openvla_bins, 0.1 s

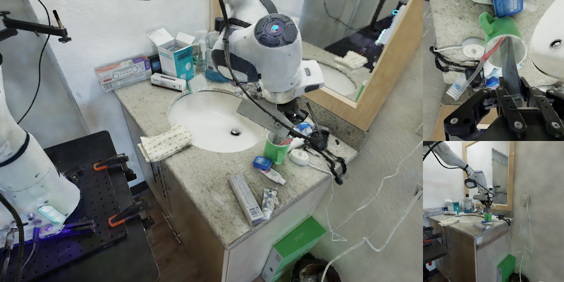R 211 -61 706, 31 36 88, -74 -49 46, 28. Camera 590, 1 -71 -70

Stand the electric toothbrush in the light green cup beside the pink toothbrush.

128 128 128 128 128 128 1
